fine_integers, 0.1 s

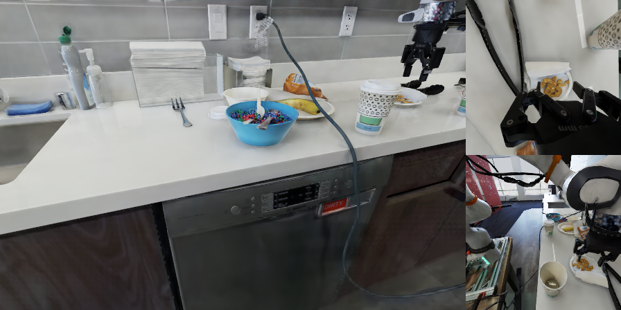R 541 -301 89, -3 -5 -100, -85 53 0, 76. Camera 197 662 248, 73 -46 -50, -54 -84 0
54108,-30064,8854,15023,-26988,519,7588

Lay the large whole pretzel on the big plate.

55220,-27497,8172,16226,-26680,201,7644
